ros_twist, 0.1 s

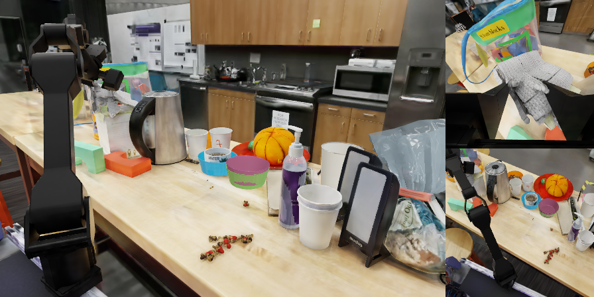R 404 478 237, 65 48 -60, 44 -87 -22, 53. Camera -166 -405 357, 78 54 -33, 57 -82 0

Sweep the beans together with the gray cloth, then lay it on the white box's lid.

twist: {linear: {x: -0.045, y: 0.025, z: -0.025}, angular: {x: -0.08, y: 0.06, z: 0.00}}
gripper: {position: 0.047}
